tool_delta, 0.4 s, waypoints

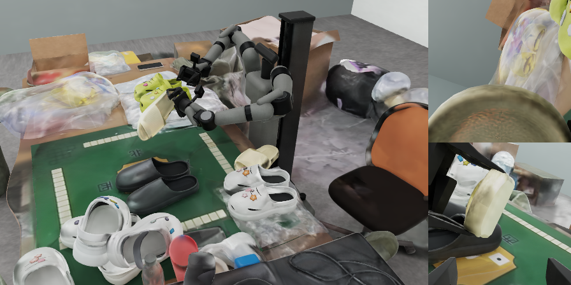R -143 760 1610, -37 -7 -93, -89 -25 38, 50. L -180 770 1470, -63 3 78, 32 92 23, 76. Camera 1013, 0 56 83, 100 0 0

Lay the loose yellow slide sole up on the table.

R482469578485499550501 L500500500500500500460
